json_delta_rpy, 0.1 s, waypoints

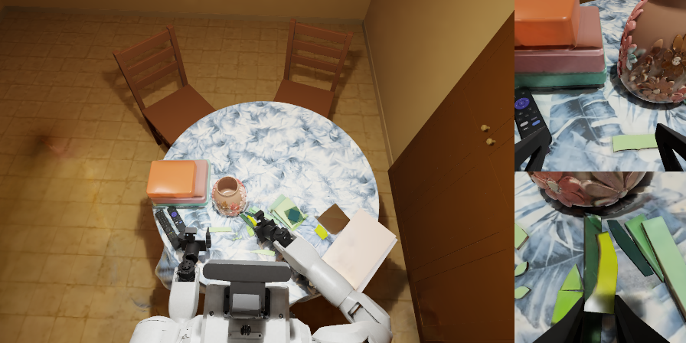R 495 -14 31, 47 53 -71, 67 -73 -10, 24. L 440 244 126, 92 -1 -40, 0 -100 1, 89. Camera 26 -16 1401, 49 1 -87, 3 -100 1

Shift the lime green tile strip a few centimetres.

{"right": {"position": {"x": 11.9, "y": -3.7, "z": -7.5}, "rotation": {"roll": -0.8, "pitch": -1.1, "yaw": 0.3}, "grip": 0.20}, "left": {"position": {"x": -1.0, "y": -1.0, "z": -2.0}}}
